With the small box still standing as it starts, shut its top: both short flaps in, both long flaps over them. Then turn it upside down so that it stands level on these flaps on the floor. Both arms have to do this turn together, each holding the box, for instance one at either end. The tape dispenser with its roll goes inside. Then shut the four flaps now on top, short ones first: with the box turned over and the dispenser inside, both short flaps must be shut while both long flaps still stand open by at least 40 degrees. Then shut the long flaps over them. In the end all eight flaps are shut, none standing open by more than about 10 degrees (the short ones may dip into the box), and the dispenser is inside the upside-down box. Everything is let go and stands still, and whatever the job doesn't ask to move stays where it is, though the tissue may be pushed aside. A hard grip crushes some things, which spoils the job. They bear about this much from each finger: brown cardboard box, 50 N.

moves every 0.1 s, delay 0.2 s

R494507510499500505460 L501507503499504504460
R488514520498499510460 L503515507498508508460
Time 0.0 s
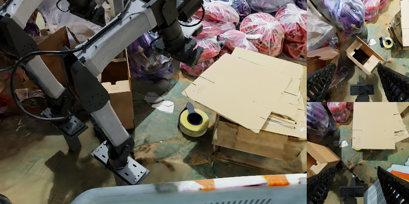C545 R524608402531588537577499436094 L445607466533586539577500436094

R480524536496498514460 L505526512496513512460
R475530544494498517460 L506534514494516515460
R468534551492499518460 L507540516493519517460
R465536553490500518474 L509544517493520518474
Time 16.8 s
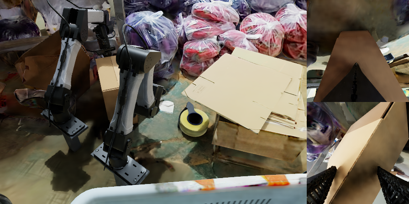C545 R474691444447541574446551433094 L444685499519591463595492529000

R515455492523490479500 L518469449486496498500
R516451490526489476500 L521466449487496498500
R513452487527488474500 L522466448487496499500
R509457482527487472500 L520470444485495500500
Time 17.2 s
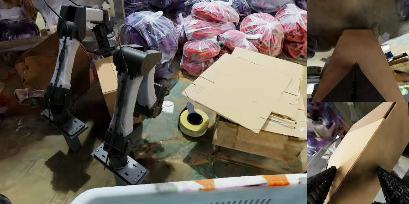C545 R479684440450540577457565438094 L445679492520590461594493532000

R507460479528486471500 L518474442484494501500
R504465478529484469500 L515480441482492503500
R501468477530483467500 L513484442481490504500
R498473478530482464500 L513491444480489506500
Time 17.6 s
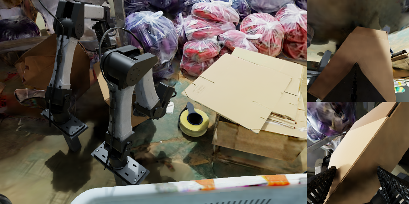C545 R485675432455537581480585451094 L448673483520589459593496537000

R496476478531481463500 L513496446479488506500
R497481482532480460500 L515501451478486507500
R496484484533479458500 L516505454479485506500
R495488488533479457500 L519509460479484506500
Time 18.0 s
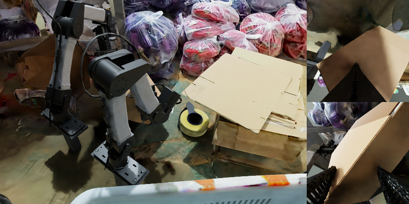C545 R489672425460535585517594469094 L449675473517585450588509546000

R495492489532479456500 L521514463479483506500
R495496493532479454500 L522517467479482505500
R495500494532479454500 L521523468478481505500
R494503497532479454500 L519524470477480505500
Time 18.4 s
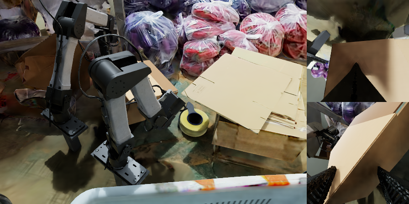C545 R492672421463532587560580496094 L451678468517581444580522556000

R495502499534479452500 L518522472478480504500
R495503502534479452500 L518519475479480503500
R495503504534480452500 L518517477480480502500
R495504505533480454500 L518515479481480502500
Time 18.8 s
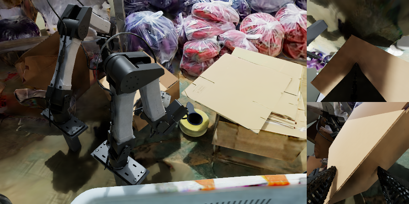C545 R494678420464530588587545520094 L452686465520576438568534565000

R495504506532481455500 L517514480481481501500
R496505506530482457500 L516514480481482501500
R496505508529482459500 L516514480482482501500
R497507509527483463500 L516515480483484502500
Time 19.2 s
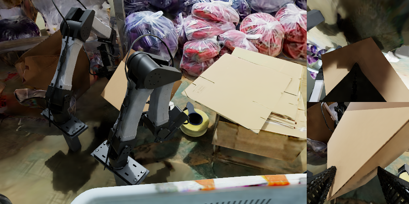C545 R496685420465528590593500536094 L453692465524573436557543570000

R498508510525484465500 L516515479483485502500
R496510508522486470500 L514516478483486502500
R494512507520487474500 L514517477484487502500
R492514506517487479500 L512517477485488502500
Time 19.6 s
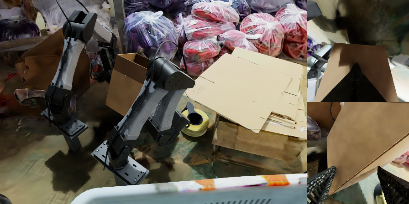C545 R499692422466525591583463541094 L453699465525571435547550573000

R491516505515488483500 L511518476486490502500
R489517504511489487500 L508521474486492502500
R488520503508491491500 L505524475487493503500
R487521502505492495500 L502525475488495504500
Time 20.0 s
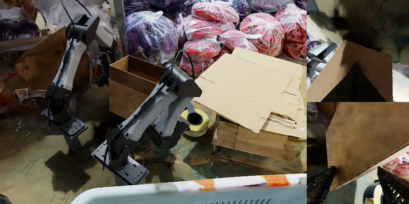C545 R501699424467523592572443540094 L453706464526571435540554574000

R487523502502493497500 L499525475490497505500
R487523502499495499500 L497525477491499505500
R488523502497496500500 L494526479493501506500
R491517502498497500500 L494520481493501505500
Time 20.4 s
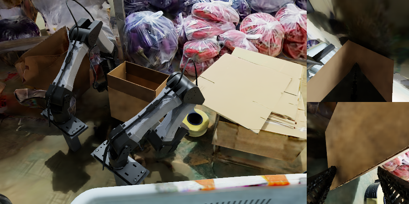C545 R501707424467523591569440540094 L452714463524571434536557574000

R493510502498497500500 L494515485495501504500
R493506501499497501500 L497509488496501503500
R492504501499497502500 L497509488496500503500
R492504501499497502500 L497509489496500503500
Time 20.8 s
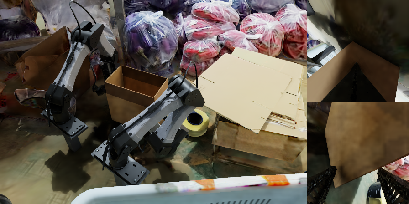C545 R501710424468525591568438541094 L451717461522570432535560572000

R492504501499497503500 L497509489497501503500
R492504501498497503500 L497509488497501502500
R492504501498497503500 L497509489497501502500
R492504501499498502500 L498508489497501502500
R492503501499498502500 L499506490497500502500
R493502500499498503500 L500504490497500501500
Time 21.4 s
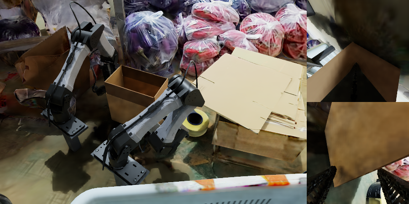C545 R501710425467525591567438541094 L450718461521570432534560572000

R492501500499498503500 L500503491
R493501500499498503500 L501501492
R494500500500498502500 L502500493
R494500500500498503500 L502499493
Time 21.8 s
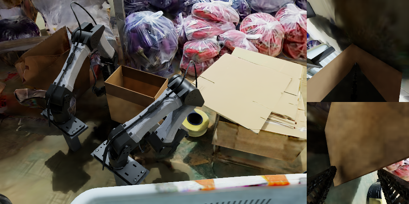C545 R501711425468526591567438541094 L449719460519570431534561572000

R494500499500498503500 L502499494
R494500499500498502500 L503499495
R494500499 L503499495
R494500499 L503499495
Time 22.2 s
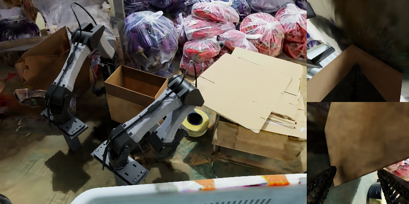C545 R501711425468526591567438541094 L449719460519570431534561572000

R494500499 L503499495
R494500499 L503499495
R494500499 L503499495
R494500499 L503499495
R494500499 L503499495
R494500499 L503499495
R494500499 L503499495
R500498495500501501500 L498498496497503498500
R506496491501503500500 L492497496497506498500
R512490481500509501500 L484491497496511496500
R519485470499515503500 L476485501496515495500
R529484467495522506500 L479473512501524491500
R542486472492527506500 L482466526508532487500
R550487481490529506500 L487458535513537484500
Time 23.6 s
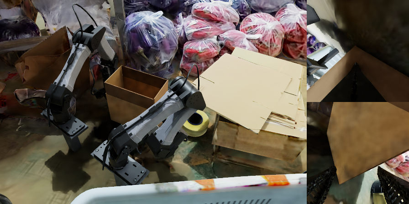C545 R500710418473526593576447537094 L448719457516566426545562565000

R552491484487531508500 L491450540516539482500
R554495485486533511500 L494439542518538481500
R556496485486535512500 L496429546521535480500
R558497487486538514500 L495423544522532481500
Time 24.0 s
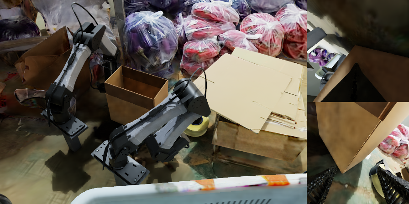C545 R508707413488533594588460525094 L448712464506570429573545552000

R557497487487539515500 L494421541522531482500
R557497489489541516500 L494421534522532484500
R557496489492542516500 L495421529522534484500
R554495491494543515500 L496420522523535485500
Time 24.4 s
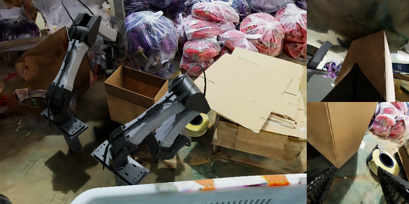C545 R517708411506545589598480503094 L450695473505580441591520536000

R555491492496545514500 L497419519524536485500
R557488493499546511500 L498419514525536485500
R559485494502548509500 L499420511526536485500
R559484494505549507500 L501422506527537485500
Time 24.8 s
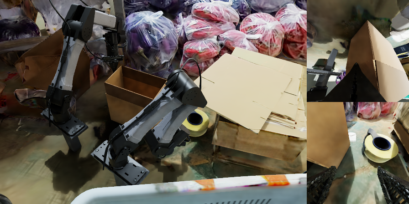C545 R523711412520556580596503473094 L454678475504588452600500508000

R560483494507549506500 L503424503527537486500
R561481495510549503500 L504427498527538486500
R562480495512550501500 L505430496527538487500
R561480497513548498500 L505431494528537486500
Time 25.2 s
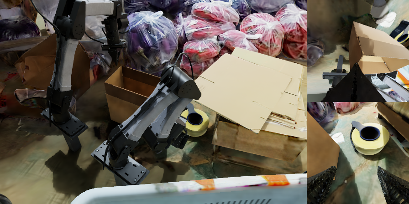C545 R527714412535564569579519442094 L459660472507594468595484474000

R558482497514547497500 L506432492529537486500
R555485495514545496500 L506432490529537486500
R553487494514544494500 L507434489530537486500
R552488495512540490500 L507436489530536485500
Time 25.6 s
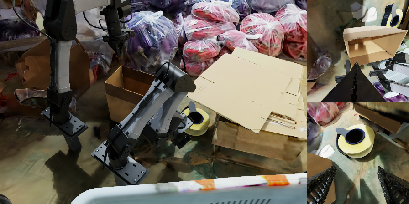C545 R535715415551563558555529421094 L465644465513597481576478439000

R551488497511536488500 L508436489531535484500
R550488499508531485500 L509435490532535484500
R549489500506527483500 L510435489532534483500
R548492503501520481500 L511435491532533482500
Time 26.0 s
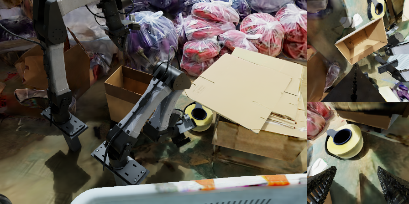C545 R541719418564560548536532412094 L469632456521597491547482414000

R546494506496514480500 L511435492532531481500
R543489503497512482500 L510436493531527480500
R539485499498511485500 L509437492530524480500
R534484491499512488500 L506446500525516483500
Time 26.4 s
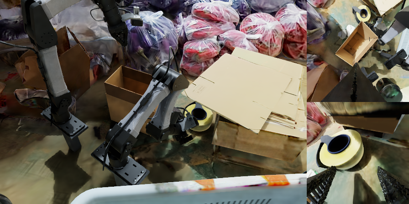C545 R547723425571554544534529410094 L473621448530595498515493401000

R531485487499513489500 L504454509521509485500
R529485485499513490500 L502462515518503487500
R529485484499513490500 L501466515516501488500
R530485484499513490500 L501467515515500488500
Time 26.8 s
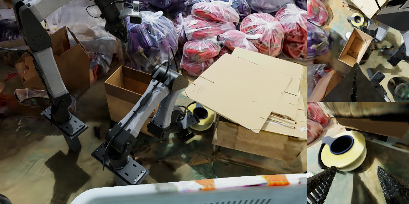C545 R548723427572553545536528411094 L475616444536593500501500400000

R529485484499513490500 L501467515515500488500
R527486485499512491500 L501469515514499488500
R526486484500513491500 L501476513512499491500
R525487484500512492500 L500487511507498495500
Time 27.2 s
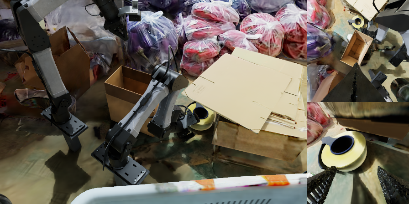C545 R549722427573552545536527411094 L475611445542591506499507400000

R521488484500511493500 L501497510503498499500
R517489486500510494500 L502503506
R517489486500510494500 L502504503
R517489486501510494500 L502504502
